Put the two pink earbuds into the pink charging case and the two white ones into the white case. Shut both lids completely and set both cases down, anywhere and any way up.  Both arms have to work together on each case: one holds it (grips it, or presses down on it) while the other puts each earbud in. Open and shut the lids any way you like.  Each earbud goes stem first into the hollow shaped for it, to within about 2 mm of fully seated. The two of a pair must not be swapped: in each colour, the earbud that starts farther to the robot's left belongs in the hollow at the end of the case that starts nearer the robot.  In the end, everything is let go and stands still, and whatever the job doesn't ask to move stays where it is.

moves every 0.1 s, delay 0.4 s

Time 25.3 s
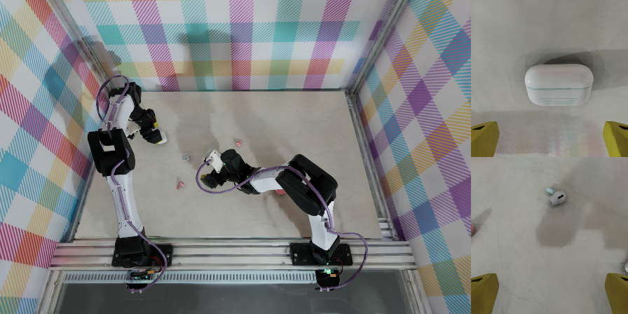C560 R470726369429556544553501585076 L419722410529595508466502594075

L500503501
hold
hold
hold
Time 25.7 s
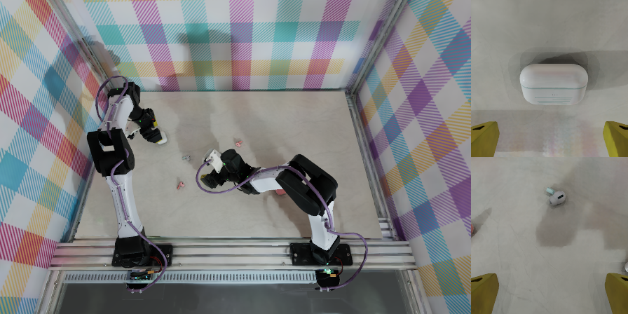C560 R470726369429556544553501585076 L418723411530595510462502593075

hold
L500503500
L500506500
L500513501500502500500
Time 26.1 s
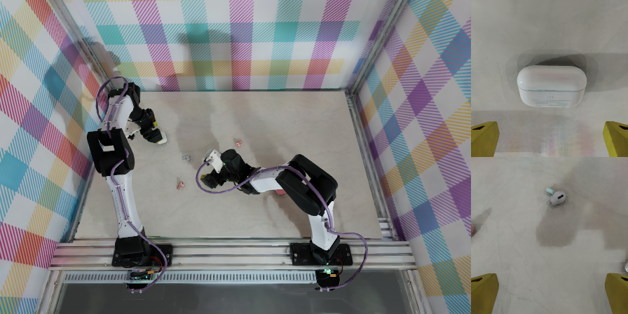C560 R470726369429556544553501585076 L418723412530595511461502592075

L501519502
L501520503
L502521503
L503521503
L503522503
L504521502
